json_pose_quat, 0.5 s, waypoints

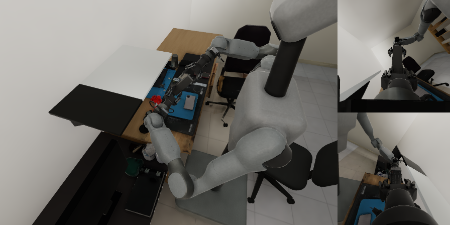R 386 -209 351, 43 78 -45, 80 -10 59, 76. L 421 -184 300, -21 -97 12, -82 10 -57, 50. Camera 229 561 963, 22 -61 -76, -94 -33 0
{"right": {"position": [0.386, -0.209, 0.351], "rotation": [0.091, -0.534, -0.664, -0.516], "gripper": 0.076}, "left": {"position": [0.421, -0.184, 0.300], "rotation": [0.415, 0.242, -0.616, 0.625], "gripper": 0.050}}

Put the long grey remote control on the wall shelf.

{"right": {"position": [0.392, -0.189, 0.340], "rotation": [0.093, -0.534, -0.666, -0.513]}, "left": {"gripper": 0.006}}
